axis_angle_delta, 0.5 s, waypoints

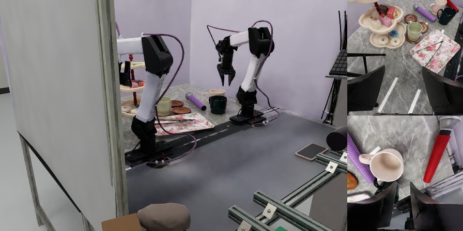R 228 -388 139, 29 -23 -93, -55 -84 4, 34. L 249 269 250, 44 -83 -35, -88 -47 0, 85. Camera -881 879 583, 73 -58 -36, -62 -78 0

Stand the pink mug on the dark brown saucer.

right position: 1.0 -0.4 -0.9; rotation: 0.42 -0.30 0.86 4.0; gripper: 3.5
left position: 0.0 0.0 0.0; gripper: 8.6
